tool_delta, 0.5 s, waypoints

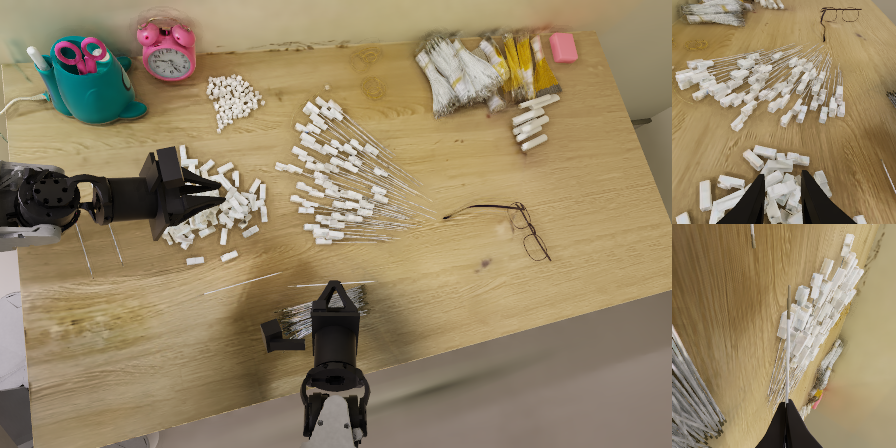R 172 717 103, 11 50 86, -19 -84 51, 0. L -16 683 228, 91 34 25, 29 -6 -96, 21. Camera 776, 23 94 27, 97 -24 0

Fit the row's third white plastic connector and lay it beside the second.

R500500500500500500499 L449567517518457493501
